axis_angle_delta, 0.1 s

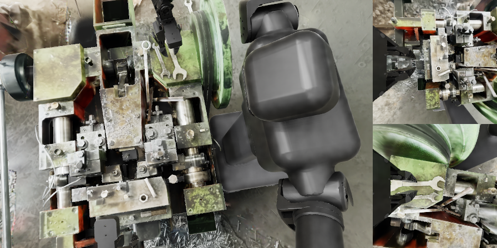R 276 -354 37, -4 18 -98, 99 17 0, 25. L 482 290 141, -2 -21 -98, -100 8 0, 26. Camera 290 164 913, -4 -24 -97, -99 15 0

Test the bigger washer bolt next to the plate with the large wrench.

right position: -0.4 -0.1 -0.1; rotation: 0.99 -0.06 0.10 0.4; gripper: 2.6
left position: 0.0 0.0 0.0; rotation: -0.12 -0.32 0.94 0.1; gripper: 2.6
